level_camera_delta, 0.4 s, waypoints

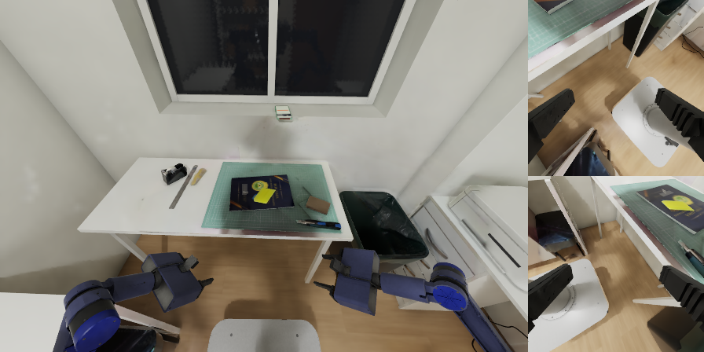R 185 606 205, -67 64 39, 47 -4 88, 82. L -198 606 202, 45 79 41, 73 -6 -68, 82. Base. Camera 713, 0 69 72, 100 0 0

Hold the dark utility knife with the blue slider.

R500500500500500500500 L500500500500500500500 B518490500
